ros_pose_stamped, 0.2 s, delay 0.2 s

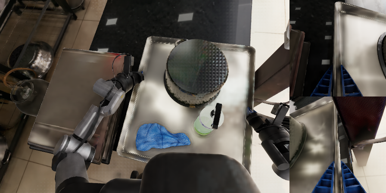R 358 -362 88, 77 8 -63, -19 -92 -34, 14. L 564 162 83, 68 -30 -67, -18 -95 24, 17. Camera 145 5 906, 32 14 -94, 4 -99 -14
right_pose: {position: {x: 0.3577, y: -0.3621, z: 0.0876}, orientation: {x: -0.889, y: 0.161, z: -0.412, w: 0.119}}
right_gripper: {position: 0.0138}
left_pose: {position: {x: 0.5641, y: 0.1620, z: 0.0825}, orientation: {x: 0.912, y: -0.038, z: 0.381, w: 0.147}}
left_gripper: {position: 0.0165}

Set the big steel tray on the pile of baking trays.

right_pose: {position: {x: 0.3891, y: -0.3536, z: 0.1613}, orientation: {x: -0.890, y: 0.149, z: -0.413, w: 0.121}}
right_gripper: {position: 0.0000}
left_pose: {position: {x: 0.5861, y: 0.1737, z: 0.1577}, orientation: {x: 0.911, y: -0.031, z: 0.385, w: 0.145}}
left_gripper: {position: 0.0000}
